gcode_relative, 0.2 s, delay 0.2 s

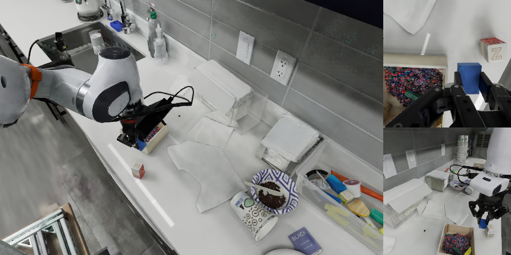R 403 206 112, -1 1 -100, -91 -41 0, 28. Camera 268 -296 769, 37 53 -76, 82 -57 0

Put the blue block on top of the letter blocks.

G91 G1 X-7.9 Y-9.0 Z-7.1 A0.0 B-0.1 C1.8 S0.0
